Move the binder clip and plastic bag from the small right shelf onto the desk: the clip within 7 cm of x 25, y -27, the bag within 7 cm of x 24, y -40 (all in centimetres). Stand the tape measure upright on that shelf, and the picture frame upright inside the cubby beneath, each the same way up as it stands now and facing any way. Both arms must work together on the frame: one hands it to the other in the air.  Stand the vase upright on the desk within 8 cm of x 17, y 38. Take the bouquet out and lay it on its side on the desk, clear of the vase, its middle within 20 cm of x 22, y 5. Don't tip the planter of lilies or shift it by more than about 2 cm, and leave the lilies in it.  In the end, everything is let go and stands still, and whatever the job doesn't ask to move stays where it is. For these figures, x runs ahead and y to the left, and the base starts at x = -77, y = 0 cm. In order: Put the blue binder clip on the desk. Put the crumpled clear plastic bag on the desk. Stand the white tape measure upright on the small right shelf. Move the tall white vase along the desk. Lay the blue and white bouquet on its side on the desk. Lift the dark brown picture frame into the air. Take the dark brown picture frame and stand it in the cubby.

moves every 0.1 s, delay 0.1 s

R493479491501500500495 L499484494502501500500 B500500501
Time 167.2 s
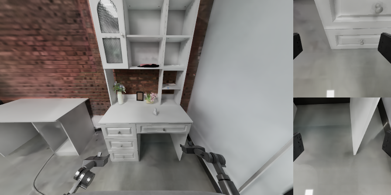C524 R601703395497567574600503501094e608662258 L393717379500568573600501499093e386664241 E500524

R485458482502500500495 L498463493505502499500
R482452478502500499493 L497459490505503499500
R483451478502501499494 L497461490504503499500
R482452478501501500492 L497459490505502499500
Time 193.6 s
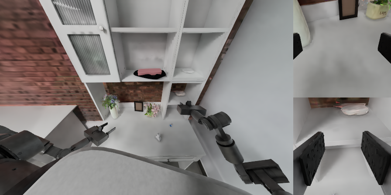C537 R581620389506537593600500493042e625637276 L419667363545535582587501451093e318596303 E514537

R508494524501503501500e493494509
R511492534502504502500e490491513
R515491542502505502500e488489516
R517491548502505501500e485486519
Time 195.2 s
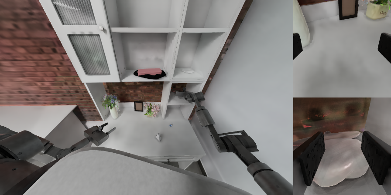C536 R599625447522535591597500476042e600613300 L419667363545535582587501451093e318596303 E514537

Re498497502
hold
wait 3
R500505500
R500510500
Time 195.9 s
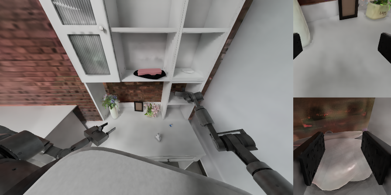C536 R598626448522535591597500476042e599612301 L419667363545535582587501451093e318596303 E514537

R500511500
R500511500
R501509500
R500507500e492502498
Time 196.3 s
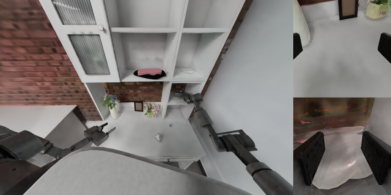C536 R598629449522535591597501476042e599613300 L419667363545535582587501451093e318596303 E514537

R500506498e491503497
R499506497499501500500
R499503493
R498501490499502500500
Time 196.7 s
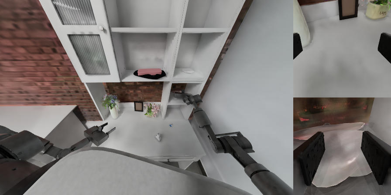C536 R598631448523535591597500475042e597615299 L419667363545535582587500451093e318596303 E514537

R499502488500503500500
R499502488
R499502488499502500500
R499502489499503500500e490508493
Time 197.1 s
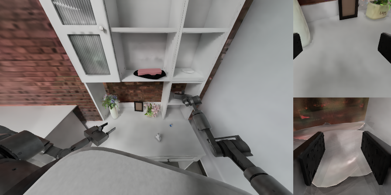C536 R597631443526534590596500472042e595619296 L419667363545535582587500451093e318596303 E514537

R499502489500503500500e489509493
R498502488
R499501488499502500500
R499502488499503500500
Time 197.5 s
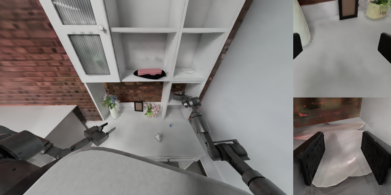C536 R597631439529534589595500469042e592623293 L419667363545535582587500451093e318596303 E514537

R498502488500503500500
R498501488500503500500
R499501488
R499502489499502500500
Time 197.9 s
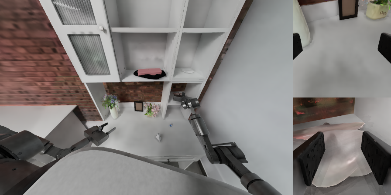C536 R597631434533534588594500465042e590626291 L419667363545535582587500451093e318596303 E514537

R499502489499503500500
R499501488500503500500
R499501488
R499502488499502500500
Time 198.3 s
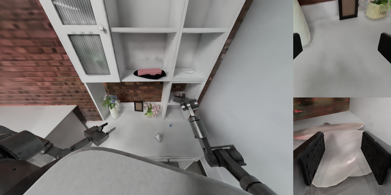C536 R596631429536534587592501462042e589628289 L419667363545535582587500451093e318596303 E514537

R499495492
R499488495500500500500
R500490494502494499511
R501494492504488499511
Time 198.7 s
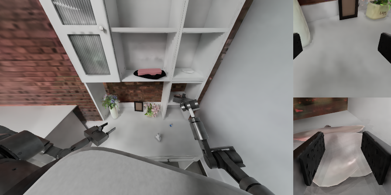C536 R595628426535534587593500462046e590630287 L419667363545535582587500451093e318596303 E514537

R505501489504485500515e541523478
R505502489505485500512e546520477
R504503493503491500500
R503502493502491500512
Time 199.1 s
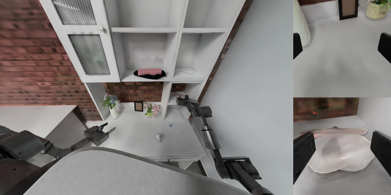C537 R596628422518529594598501481065e604638279 L419667364545535582587500451093e318596303 E514537

R501501492503488499512
R505501493503491500500
R503503493503491500512
R502502493503490499512
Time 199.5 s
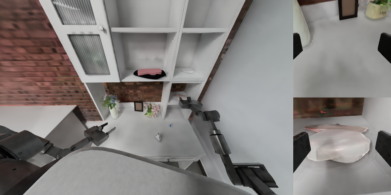C537 R596628419503525597600501496081e616641273 L419667363545535582587501451093e318596303 E514537

R504502494503491499500
R502501497502495500500
R502502498501498500500
R501504498500498500500
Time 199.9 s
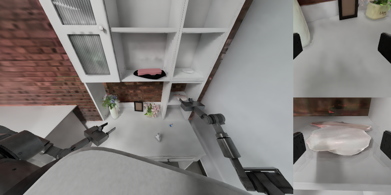C537 R597630417494522597600500507089e626641269 L419667364545535582587501451093e318596303 E514537

R501505498500497500500
R501504499
R501503500
R500503501
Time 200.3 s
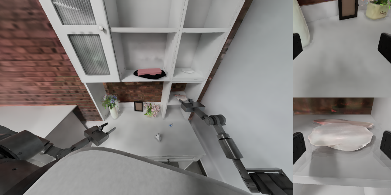C537 R597631416491521597600501509089e629640268 L419667363545535582587501451093e318596303 E514537

R500502501
R500502501
R500503501
R500503501
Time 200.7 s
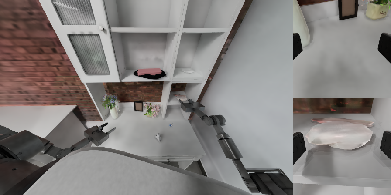C537 R597633417491521597600500509089e629640268 L419667363545535582587501451093e318596303 E514537

R500502502
R500501503
R499500503
R499500503
